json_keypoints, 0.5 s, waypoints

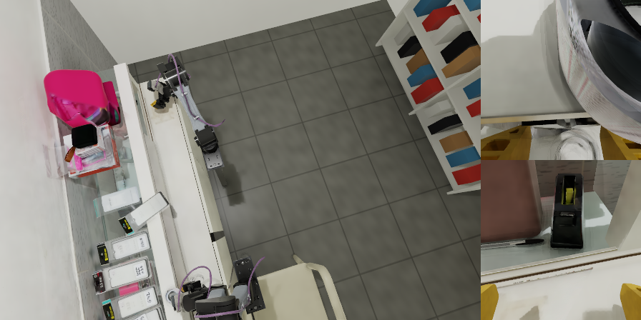R 225 -705 100, 91 -16 -38, -18 -98 -1, 85. L 278 283 157, 71 -3 -71, -5 -100 0, 44. Camera -32 80 1418, -7 -23 -97, -96 29 0
{"right": {"points": [116.0, -685.8, 145.8, 234.7, -653.7, 100.7, 215.6, -757.1, 99.5]}, "left": {"points": [192.8, 287.3, 242.1, 275.9, 250.9, 157.1, 279.3, 315.3, 157.5]}}

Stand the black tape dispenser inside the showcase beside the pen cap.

{"right": {"points": [115.6, -685.9, 145.8, 234.4, -653.8, 100.8, 215.2, -757.4, 99.4]}, "left": {"points": [176.5, 75.8, 221.8, 279.0, 43.4, 160.5, 281.1, 103.9, 161.9]}}
